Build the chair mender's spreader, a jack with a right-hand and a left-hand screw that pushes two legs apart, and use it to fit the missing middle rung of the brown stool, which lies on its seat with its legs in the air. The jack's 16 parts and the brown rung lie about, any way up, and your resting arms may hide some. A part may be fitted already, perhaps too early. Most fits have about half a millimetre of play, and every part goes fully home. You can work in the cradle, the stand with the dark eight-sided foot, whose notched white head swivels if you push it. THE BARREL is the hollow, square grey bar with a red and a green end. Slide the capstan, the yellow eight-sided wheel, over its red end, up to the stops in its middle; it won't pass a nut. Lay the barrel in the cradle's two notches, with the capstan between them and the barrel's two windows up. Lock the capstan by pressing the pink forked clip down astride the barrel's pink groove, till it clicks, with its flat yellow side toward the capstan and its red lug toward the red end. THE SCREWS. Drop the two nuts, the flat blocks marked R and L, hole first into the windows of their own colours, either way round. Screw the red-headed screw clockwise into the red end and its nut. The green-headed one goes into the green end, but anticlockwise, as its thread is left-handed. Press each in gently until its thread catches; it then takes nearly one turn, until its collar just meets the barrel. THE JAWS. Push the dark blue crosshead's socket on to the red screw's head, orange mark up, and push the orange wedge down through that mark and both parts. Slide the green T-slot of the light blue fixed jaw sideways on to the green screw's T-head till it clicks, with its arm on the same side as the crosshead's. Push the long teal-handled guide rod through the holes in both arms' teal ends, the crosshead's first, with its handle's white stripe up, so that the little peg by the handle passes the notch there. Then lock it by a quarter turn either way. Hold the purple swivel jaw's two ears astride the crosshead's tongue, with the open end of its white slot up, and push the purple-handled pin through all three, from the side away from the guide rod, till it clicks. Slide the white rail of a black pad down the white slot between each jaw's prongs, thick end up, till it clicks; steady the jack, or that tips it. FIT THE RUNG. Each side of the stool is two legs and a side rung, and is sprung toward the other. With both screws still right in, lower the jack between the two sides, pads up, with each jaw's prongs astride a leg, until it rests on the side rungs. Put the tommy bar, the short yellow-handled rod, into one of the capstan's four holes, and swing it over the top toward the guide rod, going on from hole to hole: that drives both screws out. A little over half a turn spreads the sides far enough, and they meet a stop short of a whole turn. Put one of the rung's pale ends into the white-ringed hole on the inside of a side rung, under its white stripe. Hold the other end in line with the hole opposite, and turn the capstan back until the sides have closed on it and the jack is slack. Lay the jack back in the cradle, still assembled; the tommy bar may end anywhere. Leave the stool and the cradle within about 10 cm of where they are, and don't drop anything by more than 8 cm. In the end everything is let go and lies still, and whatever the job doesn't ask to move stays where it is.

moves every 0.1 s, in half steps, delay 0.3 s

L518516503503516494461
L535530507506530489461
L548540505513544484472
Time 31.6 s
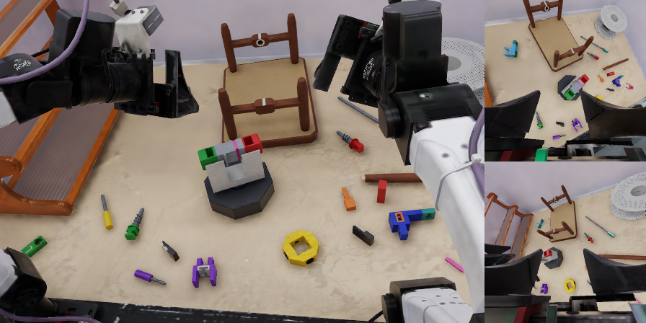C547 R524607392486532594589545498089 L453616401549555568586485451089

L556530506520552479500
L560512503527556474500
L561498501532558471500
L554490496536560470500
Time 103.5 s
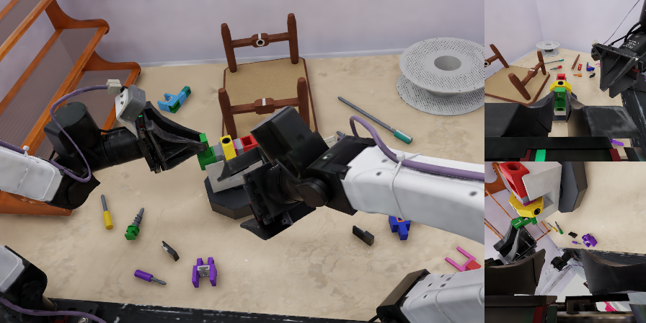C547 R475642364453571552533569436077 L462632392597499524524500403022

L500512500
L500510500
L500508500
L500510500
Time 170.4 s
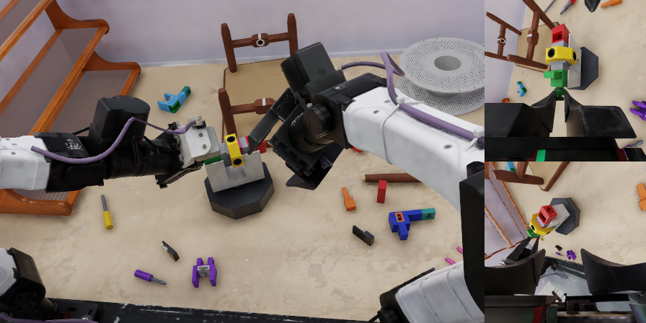C547 R491638378466578553568559457077 L458645392565558549521548415018

L507498495441498479490
L507496495439498479490
L507496495438496481490
L507496493438496481490
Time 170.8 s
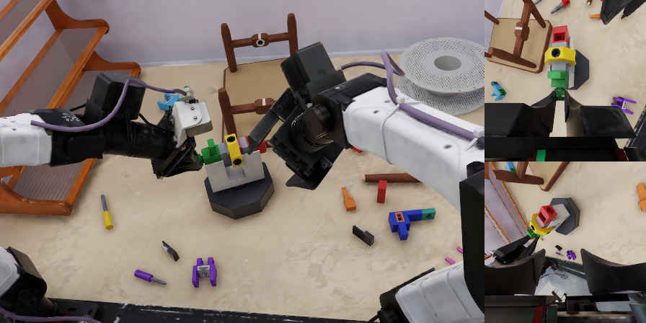C547 R491638378466578553568559457077 L458645392570563533523523405018

L507496493438496483490
L505496495438496483490
L505496493438496483490
L503494492438496483490
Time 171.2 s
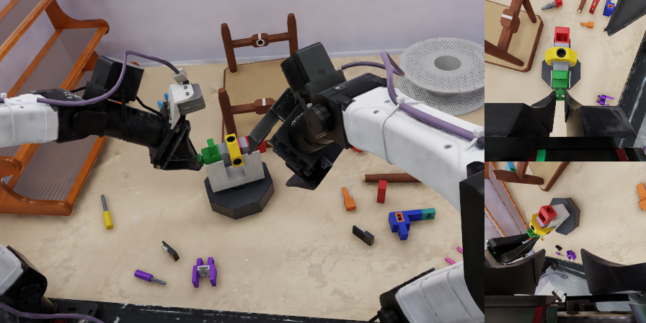C547 R491638378466578553568559457077 L458645392575564516525495403018

L501494492438496483490
L501494492438498485490
L501494492438498485490
L501492492438498485490
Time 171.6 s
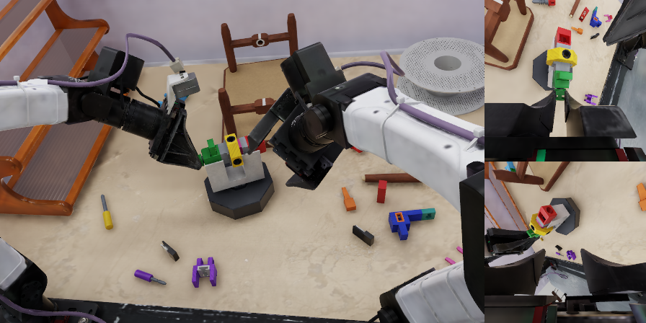C547 R491638378466578553568559457077 L458645392580560500524467409018

L501492492438498485490
L501492492438498485490
L501492492437500486490
L501490494437500486490
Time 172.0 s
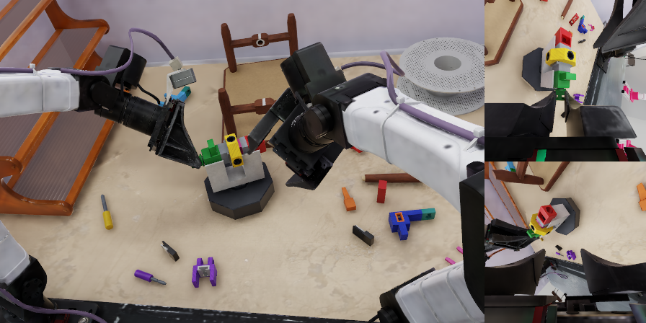C547 R491638378466578553568559457077 L459645391584552485521442421018

L499490494437500486490
L499490494440500485490
L499490494440500485490
L499488494437500486490
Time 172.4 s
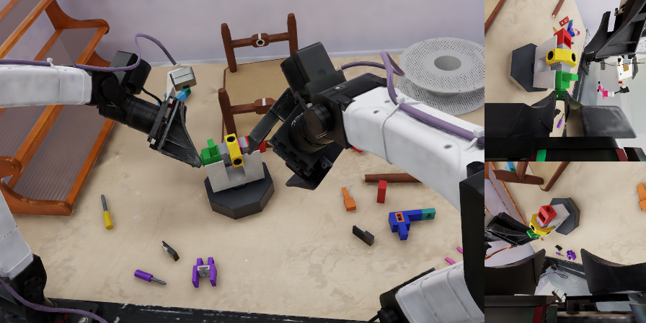C547 R491638378466578553568559457077 L459645391588539473517421441018

L499488494437500486490
L497488493437500486490
L497488493453500489490
L497488493467500494490
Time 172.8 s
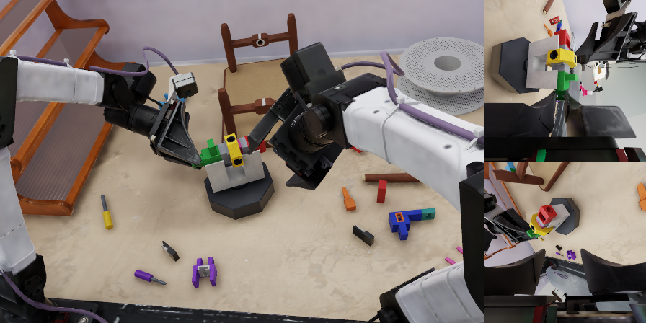C547 R491638378466578553568559457077 L459645391590524465511408463018

L497488493480500498490
L499488496484500499490
L500500500500500500490
hold
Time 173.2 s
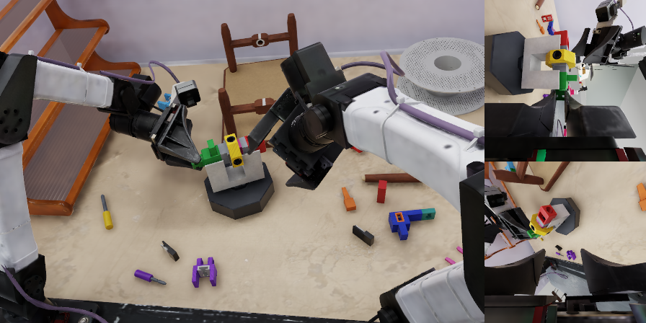C547 R491638378466578553568559457077 L459645391591514462506402479018

hold
hold
hold
hold
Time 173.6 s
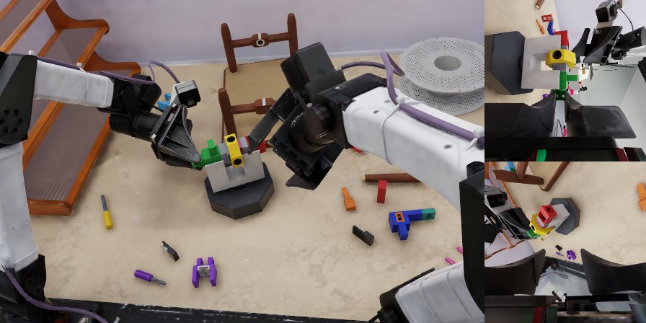C547 R491638378466578553568559457077 L459645391591514462506402480017

hold
hold
L500500500500500500529
L500500500500500500529
L500500500500500500527
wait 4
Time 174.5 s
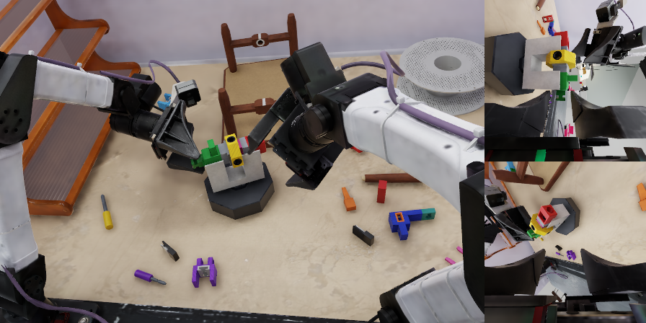C547 R491638378466578553568559457077 L459645391591514462506402479045

L501492494
L502484490497502504500
L502486490521494508500
L499486494549486511500
L496484497573480511500
L502474509592478509500
L509478520599478504500
L508492522599476504500
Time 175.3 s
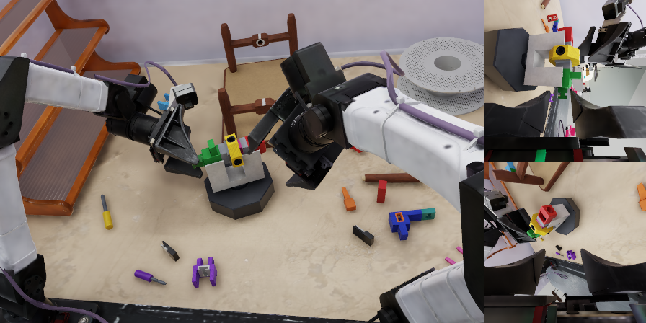C547 R491638378466578553568559457077 L458647389592521466511405472045

L506498523597476504500
L505494527600478500500
L505488529606480497500
L504484531611484496500
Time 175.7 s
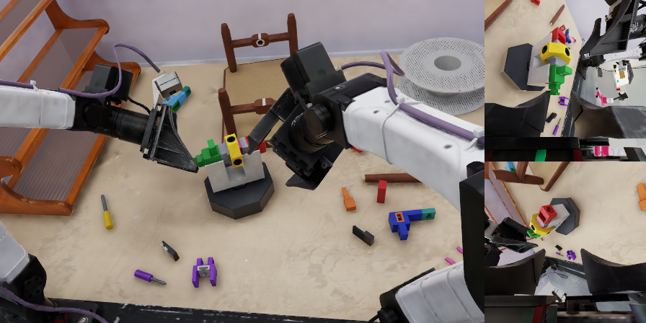C547 R491638378466578553568559457077 L457644388592535485518425436045

L504480531611486494500
L504474533613488492500
L504472533614492490500
L502468531614496490500
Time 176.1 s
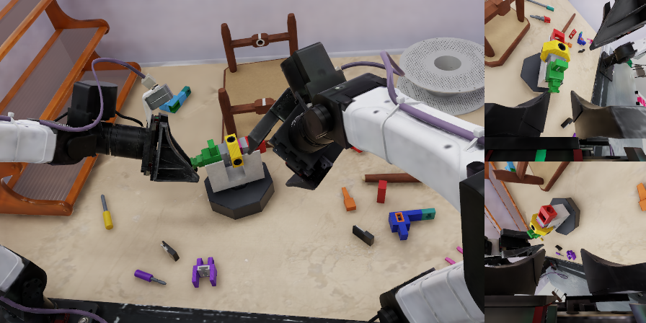C547 R491638378466578553568559457077 L457646387592538507523459412045

L504462531587496490500
L505456529563496489500
L505450527543494490500
L504458521528496491500
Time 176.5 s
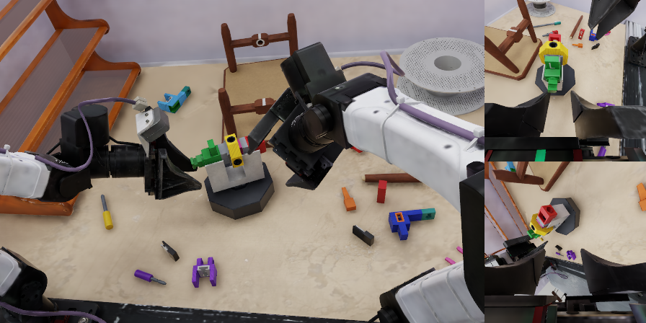C547 R491638378466578553568559457077 L457649387592532522523500403045

L502470511520496491500
L501472508516496493500
L501476506511498494500
L501482504507498495500
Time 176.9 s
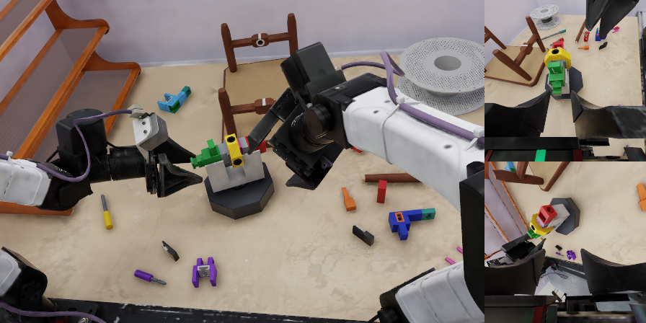C547 R491638378466578553568559457077 L457646390593526527523516404045

L502492502
hold
L500504498
L498508498
